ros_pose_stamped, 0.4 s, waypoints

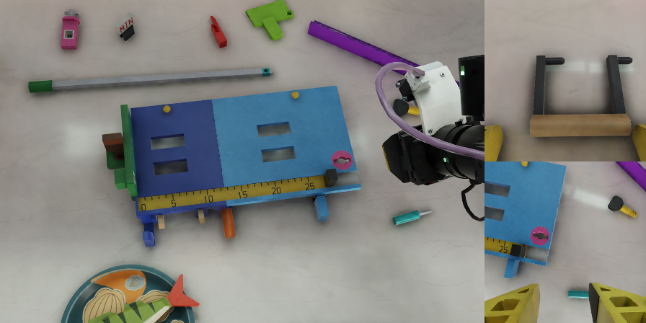R 324 -248 178, 47 18 -87, 34 -94 -1, 34. L 588 427 16, 64 -2 -76, -2 -100 1, 92. Camera 3 2 859, 40 -5 -91, -3 -100 4
right_pose: {position: {x: 0.3238, y: -0.2476, z: 0.1780}, orientation: {x: -0.952, y: -0.166, z: -0.253, w: 0.049}}
right_gripper: {position: 0.0337}
left_pose: {position: {x: 0.5876, y: 0.4269, z: 0.0155}, orientation: {x: 0.939, y: -0.008, z: 0.343, w: 0.006}}
left_gripper: {position: 0.0916}

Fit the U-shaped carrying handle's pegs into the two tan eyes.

right_pose: {position: {x: 0.3239, y: -0.2473, z: 0.1779}, orientation: {x: -0.952, y: -0.167, z: -0.253, w: 0.049}}
right_gripper: {position: 0.0340}
left_pose: {position: {x: 0.5972, y: 0.4186, z: 0.0129}, orientation: {x: 0.936, y: -0.010, z: 0.351, w: 0.009}}
left_gripper: {position: 0.0925}
